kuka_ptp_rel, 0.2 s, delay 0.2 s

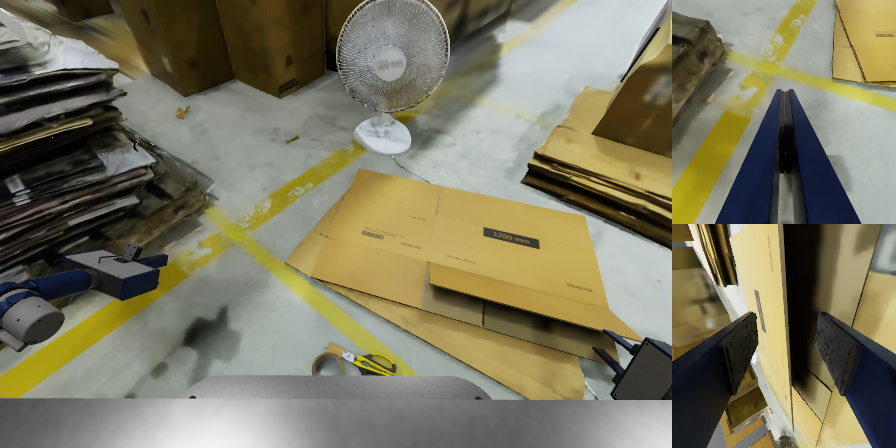R joints -121 77 141 -80 95 47 16, 408 -650 160, 83 -8 -54, -51 24 -82, 44. L joints -76 -52 105 -117 -23 44 -11, 559 422 282, 70 -25 -67, -34 -94 -1, 0. Torso joints 11. Base. Camera 117 1 925, 66 0 -75, 0 -100 0

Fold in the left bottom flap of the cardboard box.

R: GRIP(42.9)
SET_base({forward -3.0, left 8.5, turn_left 0.85})
